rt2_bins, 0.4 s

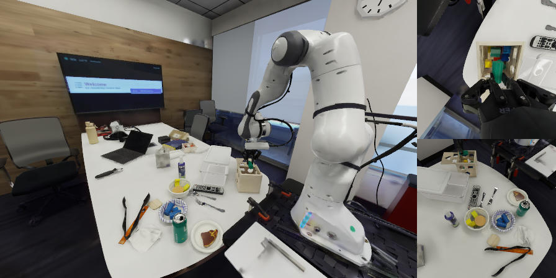R 417 -215 179, -2 -6 -100, 69 72 -6, 29. Camera -32 574 650, 70 -63 -34, -66 -75 2

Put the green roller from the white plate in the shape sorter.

0 129 128 101 128 128 128 255
